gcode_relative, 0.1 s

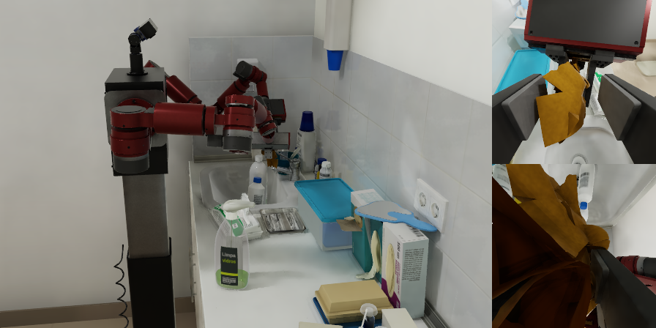R 460 -15 277, 17 85 -50, -98 19 -1, 27. L 461 5 326, -2 -81 -59, -100 3 1, 50. Camera 138 -1767 859, 13 93 -34, 99 -13 0

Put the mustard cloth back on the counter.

T1 G91 G1 X0.0 Y0.0 Z0.0 A0.0 B0.0 C0.0 S0.0
T2 G91 G1 X0.1 Y0.0 Z0.4
